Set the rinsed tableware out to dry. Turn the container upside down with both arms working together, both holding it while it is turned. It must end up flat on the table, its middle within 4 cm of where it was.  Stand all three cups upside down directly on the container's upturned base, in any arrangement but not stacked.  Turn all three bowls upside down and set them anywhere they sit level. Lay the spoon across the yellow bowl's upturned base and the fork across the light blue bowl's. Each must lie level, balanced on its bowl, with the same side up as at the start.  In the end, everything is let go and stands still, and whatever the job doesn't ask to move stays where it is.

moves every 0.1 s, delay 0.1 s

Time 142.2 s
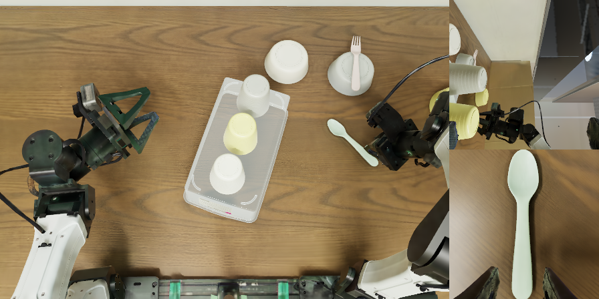C571 R588709323469589532572501569032 L470652325573501568499400502093

R498495502503499502500
R498495503503499502500
R498495503503499502500
R499494503503499502500
R499495502503499502500
R499495502502500502500
R499496502
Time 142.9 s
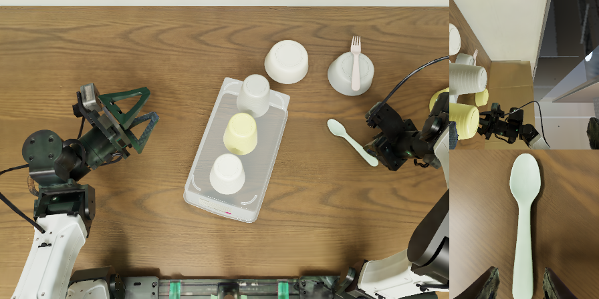C571 R587708323467589533571501570032 L470652325573501568499400502093

R501497501
R501497501
R502498501
R502498501
R502498501
R501498501
R501498501
R501498501
R501498501
R501498501
R501498501
R498506504
R496514506
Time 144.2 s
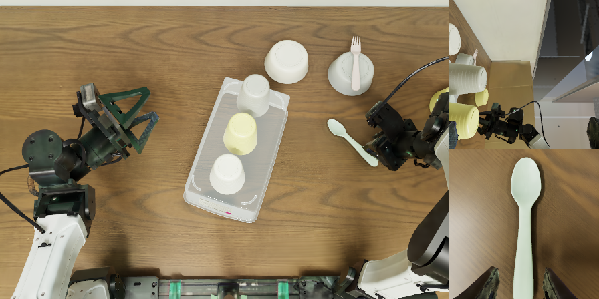C571 R587708324466588534571501570032 L470652325573501568499400502093

R492524508
R487536503497501501500
R483543498494501503500
R484543495492501503500
R487535494492501502500
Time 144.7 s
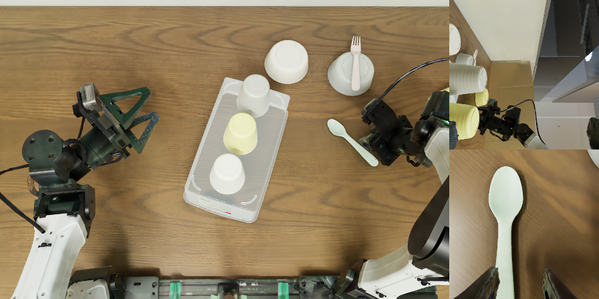C571 R586714330468586540572494569032 L470652325573501568499400502093

R488530494493500502500
R490524492493500501500
R492521491493500501500
R493519491494500501500
R493518491494500501500
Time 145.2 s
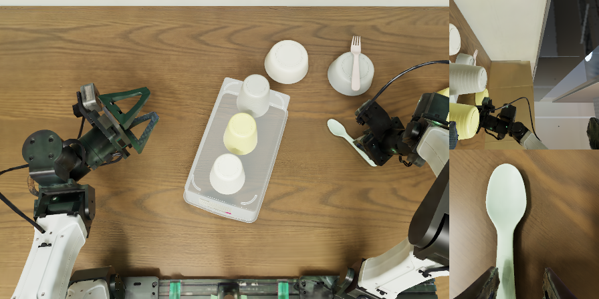C571 R585718330468586539572496569032 L470652325573501568499400502093

R493518490494500501500
R493518490494500501495
R495514492495500500495
R498508496497500499492
R499503499499500499492
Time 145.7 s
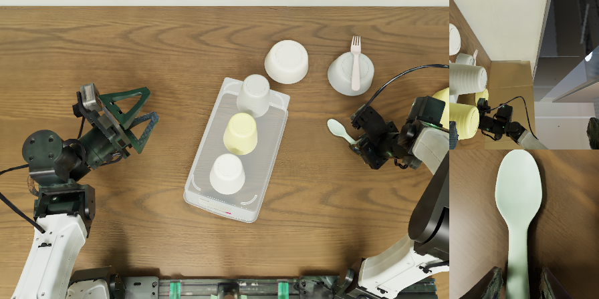C571 R583722328467588535572500569027 L470652325573501568499400502093

R500501500500500500492
R500501499500500500492
R500501499500500500492
R500500500500500500493
R500500499500500500495
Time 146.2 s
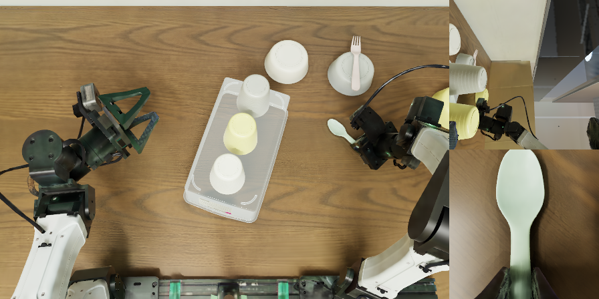C571 R583722328467588535573500569016 L470652325573501568499400502093

R500500500500500500495
R500500500500500500506
hold
R501489500
R502477500500502500500
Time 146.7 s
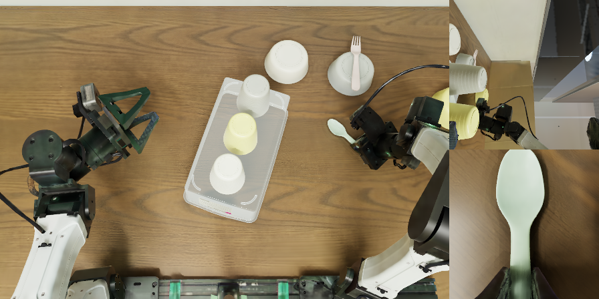C571 R583722328467588535573500569016 L470652325573501568499400502093

R508464504501509500500
R515451512504515498500
R528444522506521497500
R537444525506525497500
R544453524505527497500
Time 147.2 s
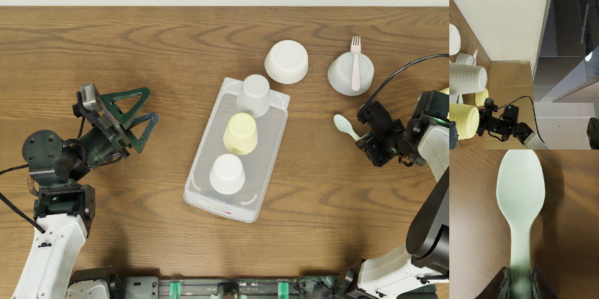C571 R585713328470589535581504559016 L470652325573501568499400502093

R548460522504528497500
R537468517504521498500
R539472517504521498500
R542477516503522499500
R537480515503518498500
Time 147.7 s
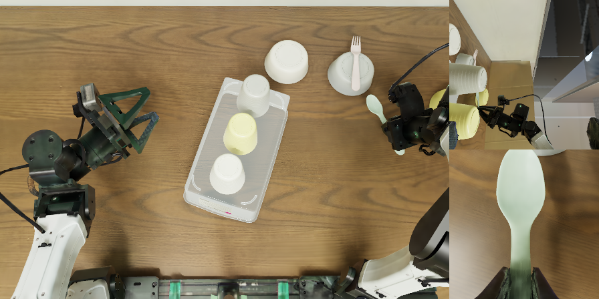C571 R598704333483589543594501534016 L470652325573501568499400502093

R540485515501520499500
R543487516501522499500
R538487514502519499500
R541487513502520499500
R545487517502522498500
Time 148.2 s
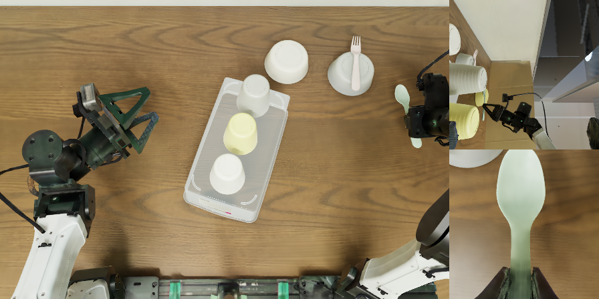C571 R610703337494589545599502511016 L470652325573501568499400502093

R540487516502518498500
R542487515502520498500
R546486516502522497500
R541486513502519497500
R543486512502521498500
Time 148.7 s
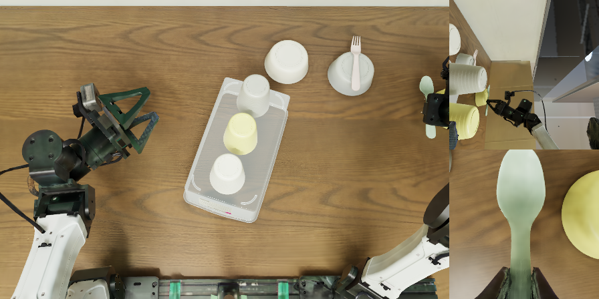C571 R623702343504589545599501488016 L470652325573501568499400502093

R546485513502522498500
R540485511502519498500
R539486508501519498500
R538486508501519498500
R539486510502518498500
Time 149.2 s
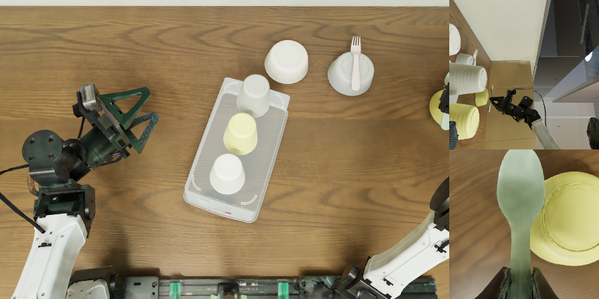C571 R635701347514589543594500467016 L470652325573501568499400502093

R532488506502515498500
R526493503501513498500
R521497502501512498500
R520499502501511498500
R519498502501510497500
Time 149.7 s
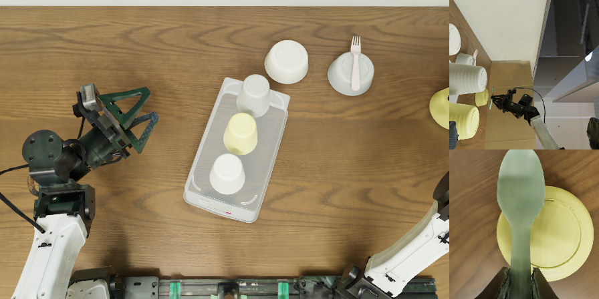C571 R642702349520590539588500453016 L470652325573501568499400502093

R519496504502509497500
R520494505503509496500
R519493506503509496500
R518494505503508496500
R517492505503506497500
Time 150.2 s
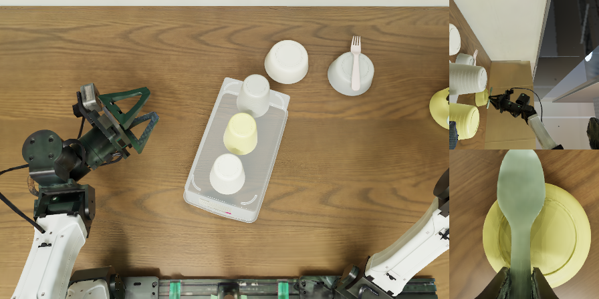C571 R644706349524590536584500445016 L470652325573501568499400502093

R514490504502504497500
R513489504502503497500
R513488504502503497500
R512488503502503497500
R512488503502502497500
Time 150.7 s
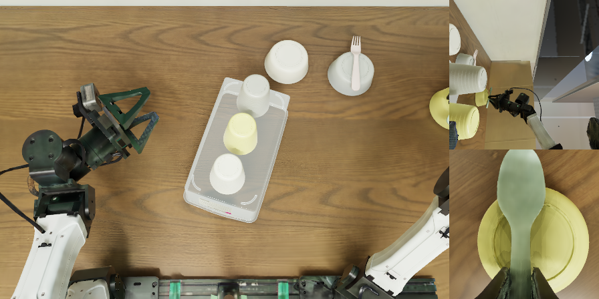C571 R645707350525590536582500443016 L470652325573501568499400502093

R510490501501502497500
R507494499
R504498498
hold
hold
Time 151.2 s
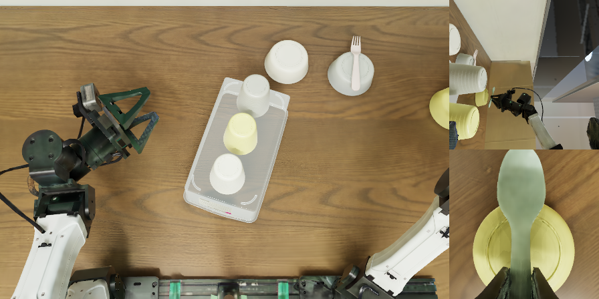C571 R648704351528589537581498442016 L470652325573501568499400502093

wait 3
R500508499
R500516497
R499522496
R496530492
R495526492497499503500
R495520493498499502500
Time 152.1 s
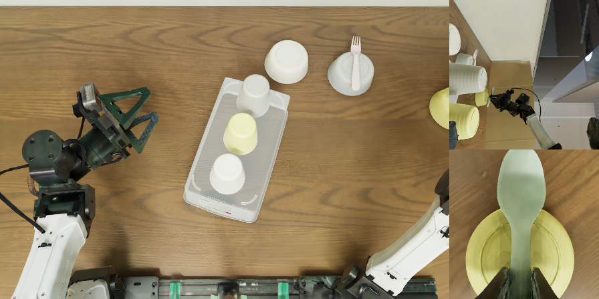C571 R649708351530588538581498441016 L470652325573501568499400502093

R495513495498499502517
R494511495498499502517
R494509496499499502510
R494510496
R495509496
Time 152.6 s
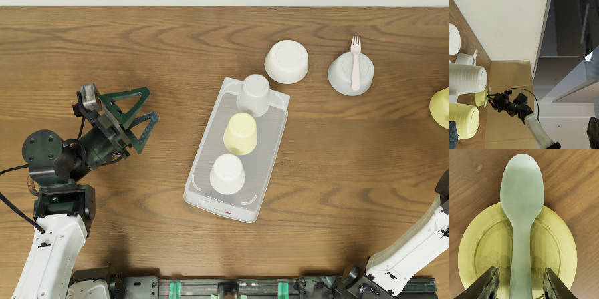C571 R649709350529588537581498441032 L470652325573501568499400502093

R497504499
R497496499
R497489498
R497476499
R498462500
R497447498505499497540
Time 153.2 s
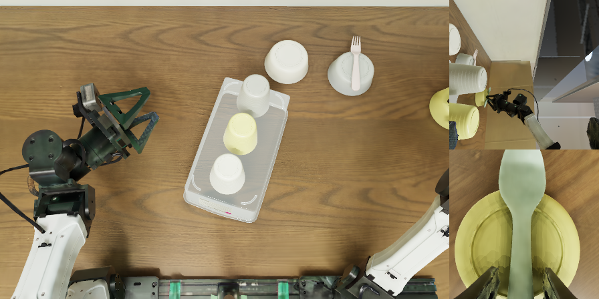C571 R647710347526591532581498441032 L470652325573501568499400502093

R498432499511499492540
R491431489514499490540
R483440480515500489522
R478456472512499491511
R476467469510499493500
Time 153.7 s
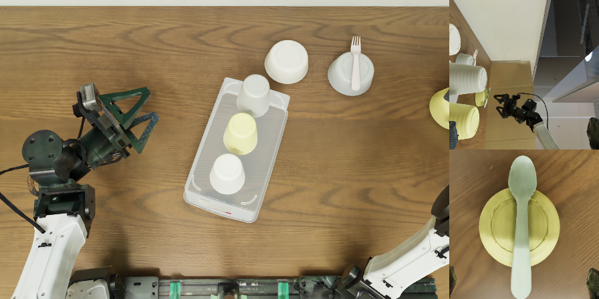C571 R643695342533584542581498441092 L470652325573501568499400502093

R476470469510499493500
R476469470511499492500
R484472481509499494500
R486474484508499494500
R487477486508499494500
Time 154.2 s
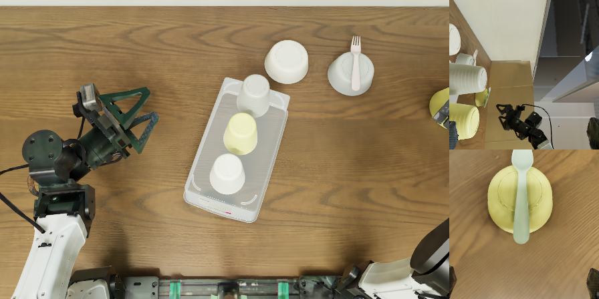C571 R634689330539577550580498440092 L470652325573501568499400502093

R485478483508499495500
R488476487508499494500
R492478492507499495500
R493481494506499496500
R493483495505499496500
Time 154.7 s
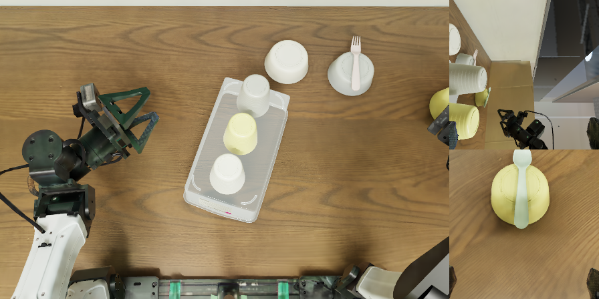C571 R630687324542573554580498440092 L470652325573501568499400502093

R493482494505499496500
R494481495506499496500
R494481496506499496500
R494482496505499496500
R495484497505499497500
